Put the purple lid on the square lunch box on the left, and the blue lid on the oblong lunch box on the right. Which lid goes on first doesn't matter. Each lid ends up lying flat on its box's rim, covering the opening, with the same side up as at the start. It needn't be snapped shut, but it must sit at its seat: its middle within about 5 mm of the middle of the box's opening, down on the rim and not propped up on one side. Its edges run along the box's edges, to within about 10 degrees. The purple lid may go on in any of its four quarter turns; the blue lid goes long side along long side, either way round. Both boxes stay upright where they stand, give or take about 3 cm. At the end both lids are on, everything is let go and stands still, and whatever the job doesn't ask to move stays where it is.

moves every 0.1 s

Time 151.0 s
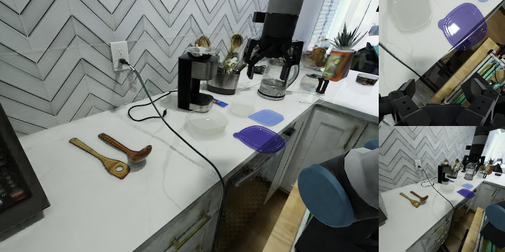C532 R560549392500600498600500503085

R505511519501504500500
R518532553502512500500
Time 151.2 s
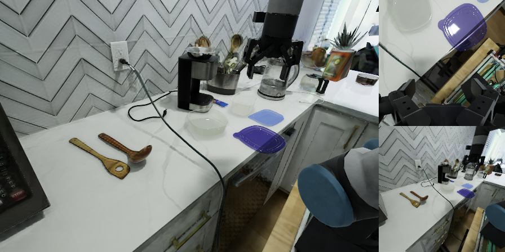C532 R560549394500600499600500502085

R527543569502516500500
R525540560501514500500
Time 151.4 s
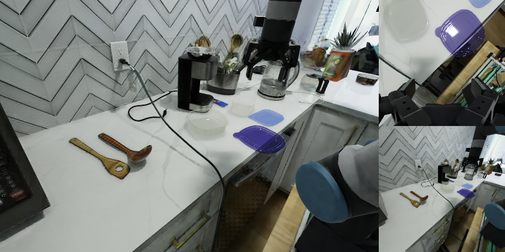C532 R562554401500600500600500496085

R520530542501510500500
R512519523500506500500
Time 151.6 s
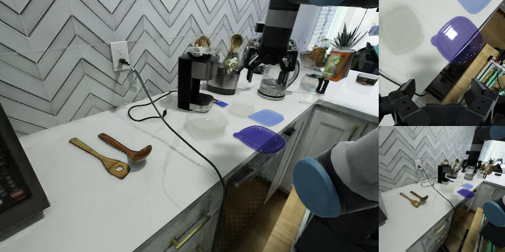C532 R565557408500600500600500491085

R507511511
R503507504
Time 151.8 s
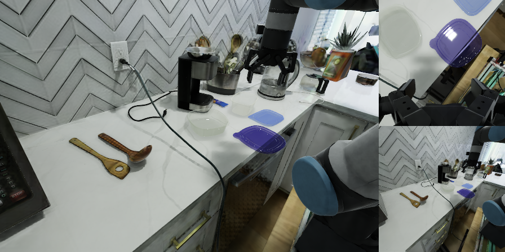C532 R566559410500600501599500490085

R502505501
R501503499
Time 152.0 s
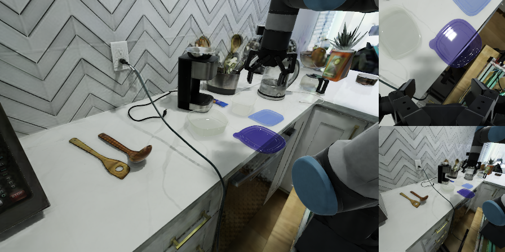C532 R566559410500600500599500489085

R500502499
hold
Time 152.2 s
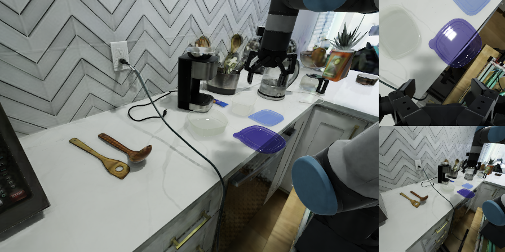C532 R566560410500600500599500489085

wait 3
R499504501500498500500
R499516505500493500500
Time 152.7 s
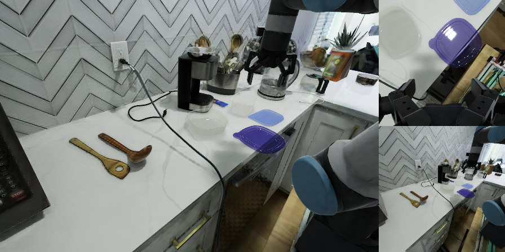C532 R566560410500600500599500489085

R498535510500486500500
R497556515500478500500
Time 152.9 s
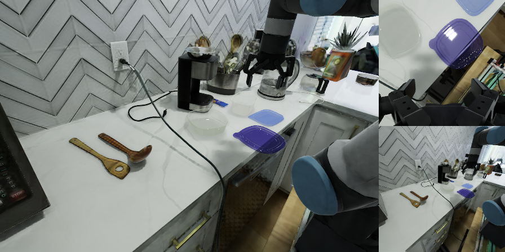C532 R566563411500600500600500494085

R496576516500471500500
R497592513500464500500
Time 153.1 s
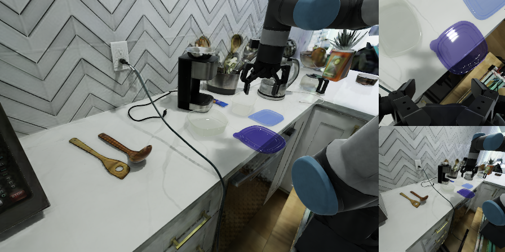C532 R566572413500600500600500505085

R498601507500460500500
R500604499500458500500
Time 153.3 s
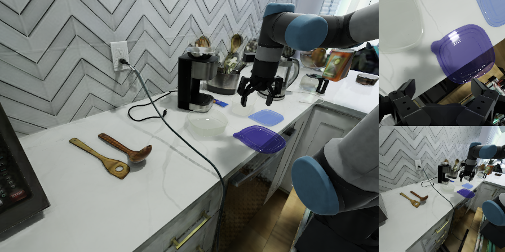C532 R565584414500600500598500521085

R501600491500459500500
R503589485500462500500
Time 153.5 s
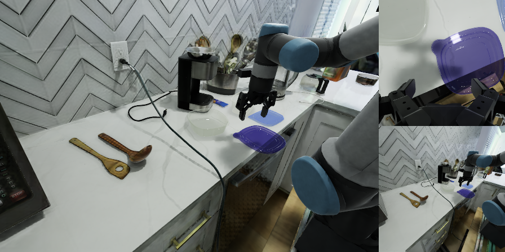C532 R565596414500600500593500538085

R503574482500467500500
R503555484501475500500
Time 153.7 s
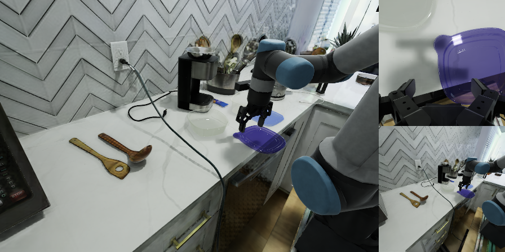C532 R566606412500600499586500550085

R502535488501483500500
R501520493501490500500
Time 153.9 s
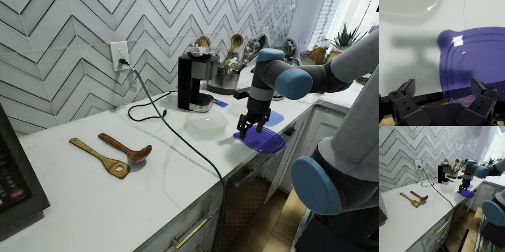C532 R566611410500600500582500557085

R501510496500495500500
R500504499
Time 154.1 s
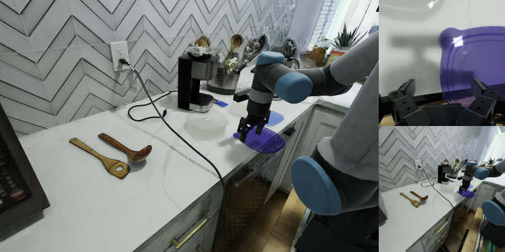C532 R566612409500600500580500559085

hold
hold
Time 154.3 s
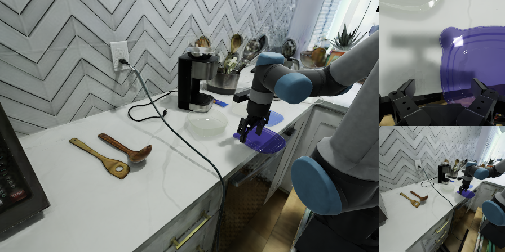C532 R566613409500600500580500560085

hold
hold
hold
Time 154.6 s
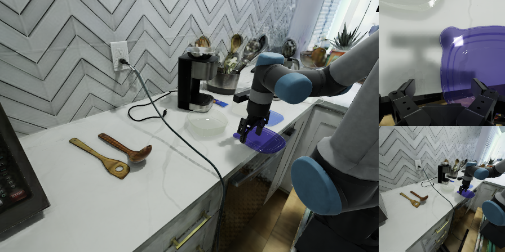C532 R566613409500600500580500560085

R500504501501500500460
R500509501501500500460
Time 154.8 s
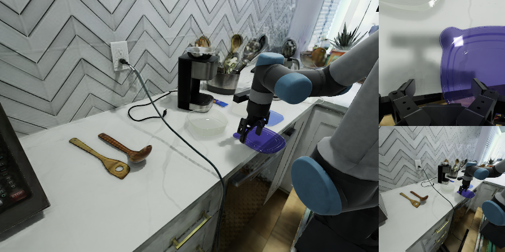C532 R566613409500600500580500560085

R500512501500500500460
R501514500
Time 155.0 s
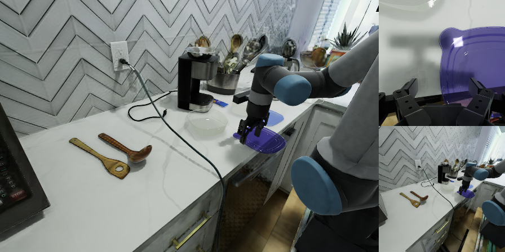C532 R566614410500600500580500560070

R501513499500500500460
R501511499500500500463
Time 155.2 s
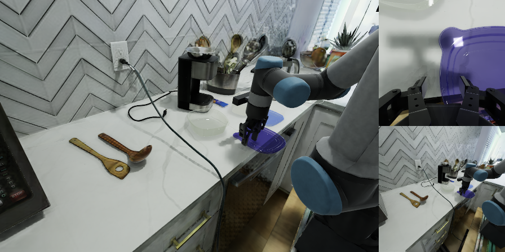C532 R566616410500600500580500560047

R501509499500500500476
R501507499500500500481
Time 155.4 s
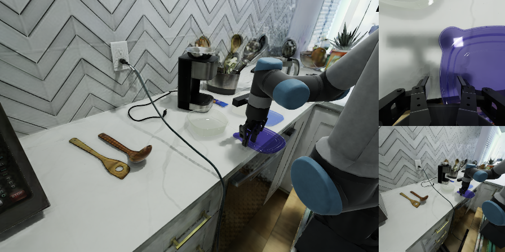C532 R566617410500600500580500560037

R501505499500500500484
R501504499500500500494
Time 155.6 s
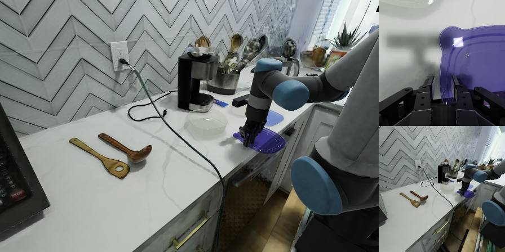C532 R566618410500600500580500560026

R501503499
R501502499
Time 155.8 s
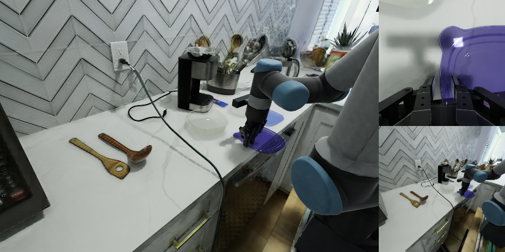C532 R566618410500600500580500561026

R501502499500500500474
R501501499500500500474
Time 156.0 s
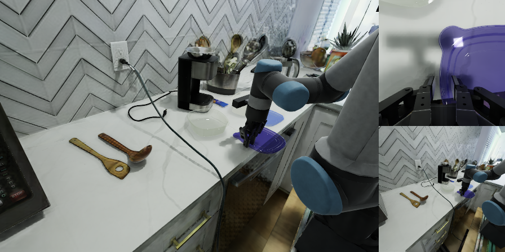C532 R566618410500600500580500561026

R501501499500500500474
hold
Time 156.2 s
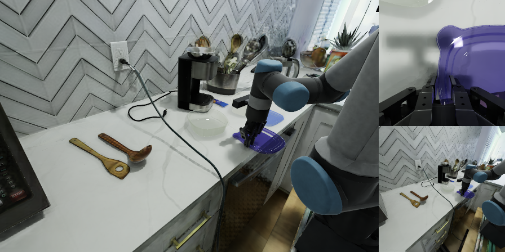C532 R566618410500600501580500561015

R500498499499500500481
R500496499499500500488
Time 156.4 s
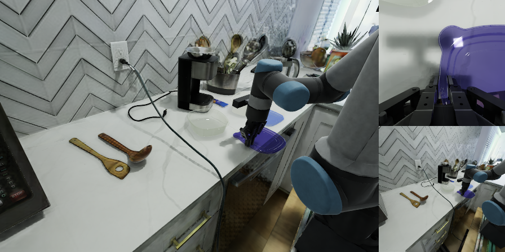C532 R566618409500600500580500561012

R500496500499500500488
R500496500500500500488
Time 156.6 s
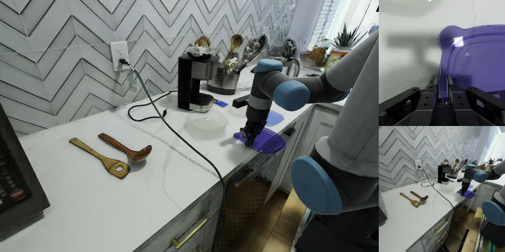C532 R566618409500600500580500561012

R500497501
R499497501
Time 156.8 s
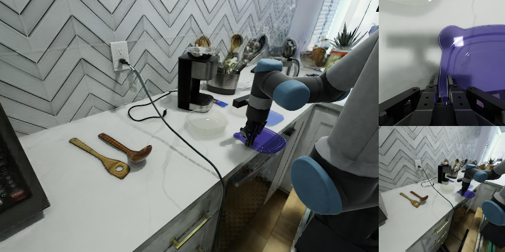C532 R566618409500600500580500561012

R499497501
R499498501
R499495501
R499492501
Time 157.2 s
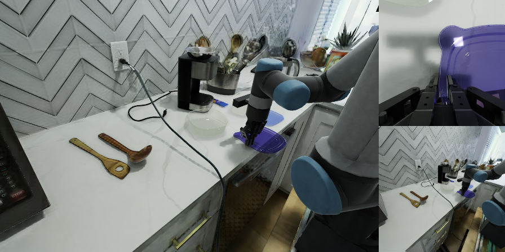C532 R566617409500600500580500561012

R500487501
R500482501
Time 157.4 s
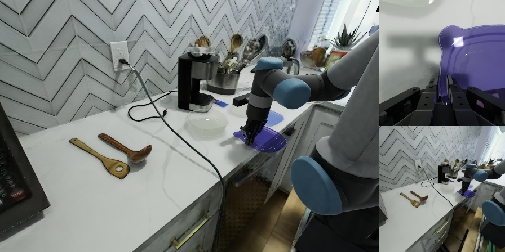C532 R566616409500600500580500561012

R500481501
R500479501
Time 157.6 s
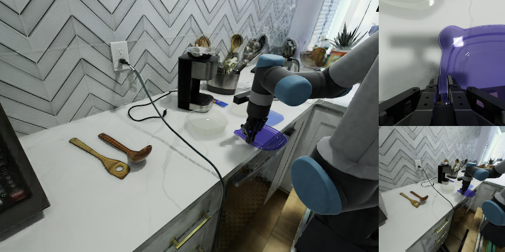C532 R566614409500600500580500561012

R500478501
R500476501
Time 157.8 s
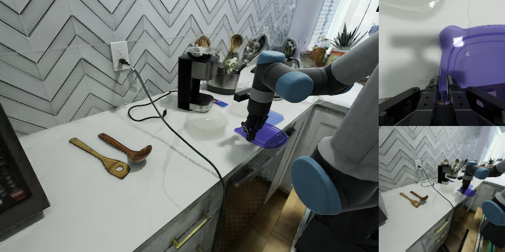C532 R566611409500600500580500561012

R500481501
R500480501
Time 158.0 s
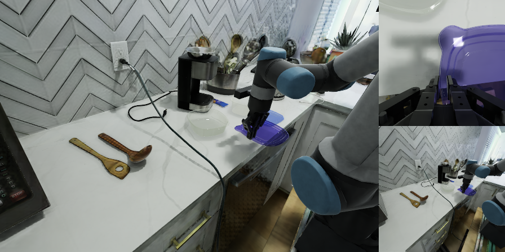C532 R566608409500600500580500561012

R500480500
R500478500
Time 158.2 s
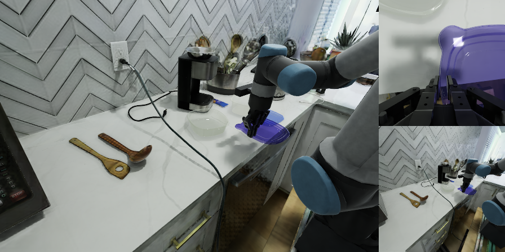C532 R566606409500600500580500561012

R500481500
R500480501
